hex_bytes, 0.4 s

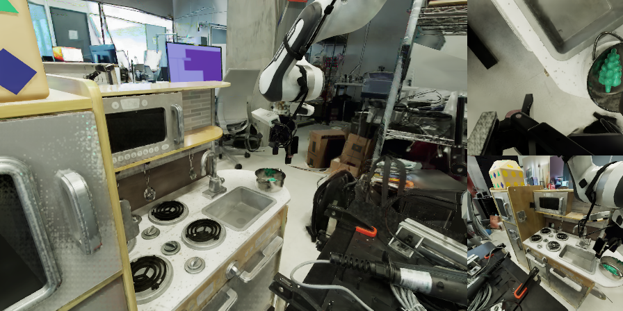R 181 310 779, 0 100 0, -33 0 95, 83. Camera 549, 1 36 93, 100 -3 0

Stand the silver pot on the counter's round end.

7FA801802800800800000
